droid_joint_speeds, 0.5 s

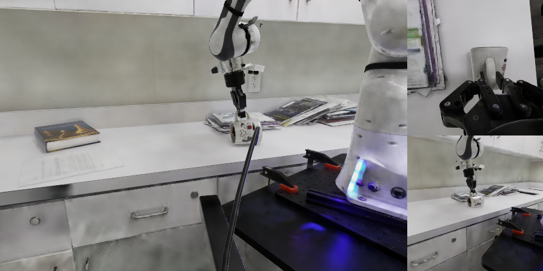R joints 13 23 -24 -124 -5 139 -65, 522 -136 118, -13 -20 -97, -86 52 1, 30. Camera -166 613 334, 74 -60 -29, -63 -78 0

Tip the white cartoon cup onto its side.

[-0.58, -0.08, 0.38, -0.11, 1.11, 0.09, -1.15, 0.66]
